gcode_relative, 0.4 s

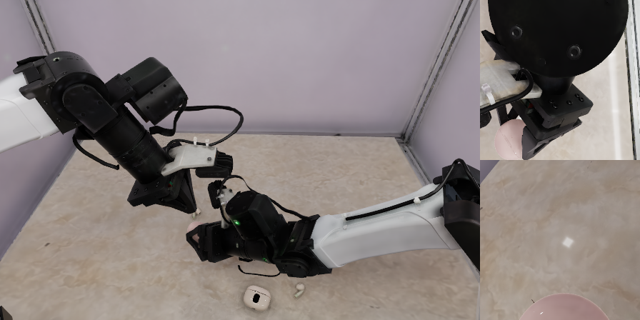R 232 85 119, 45 75 -49, 59 -66 -48, 49. L 176 86 276, -1 -47 -88, -100 4 -1, 0. Camera -146 -6 657, 75 2 -66, 3 -100 0

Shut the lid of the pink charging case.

T1 G91 G1 X11.2 Y-28.0 Z-34.0 A-17.6 B-2.2 C-21.2 S38.1
T2 G91 G1 X-0.6 Y0.9 Z1.6 A-0.1 B0.0 C0.0 S0.0
